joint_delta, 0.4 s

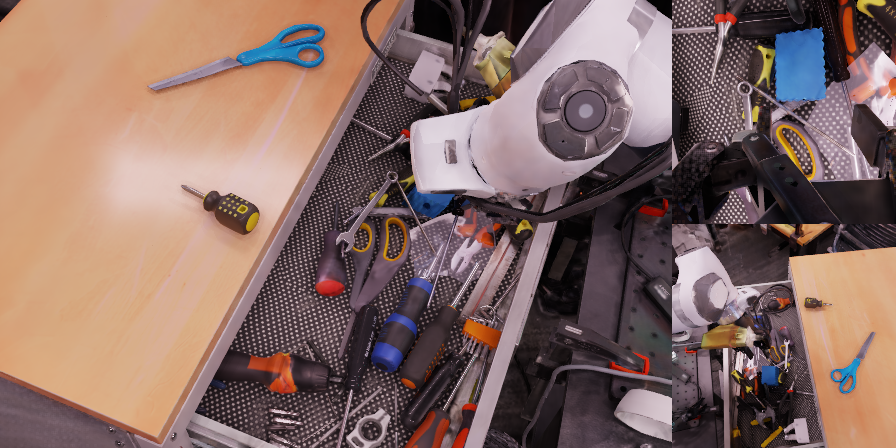R joints -21 -4 32 -161 -71 155 6, 380 30 -18, 30 -38 -88, -89 23 -40, 51. Camera 313 591 713, 19 -53 -83, -94 -34 0

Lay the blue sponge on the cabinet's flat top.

R480609493550340461619499
